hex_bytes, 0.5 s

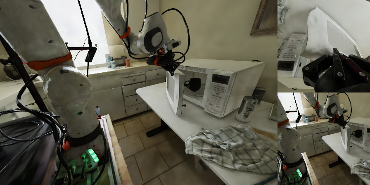R 206 173 628, 39 88 27, -58 1 82, 0. Camera 469, -4 41 91, 100 9 0

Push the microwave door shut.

5193EF9F98EB628949FFF
